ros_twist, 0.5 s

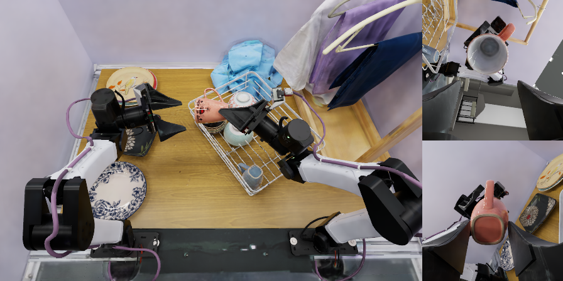R 308 -4 278, 63 74 24, 49 -13 -86, 54. L 298 127 277, 30 -95 -4, 27 4 96, 86. Camera -111 42 853, 49 -1 -87, -1 -100 0

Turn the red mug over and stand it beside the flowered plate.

right_twist: {linear: {x: 0.000, y: -0.001, z: -0.002}, angular: {x: 0.00, y: 0.00, z: 0.00}}
right_gripper: {position: 0.014}
left_twist: {linear: {x: 0.000, y: 0.000, z: 0.000}, angular: {x: 0.00, y: 0.00, z: 0.00}}
left_gripper: {position: 0.086}
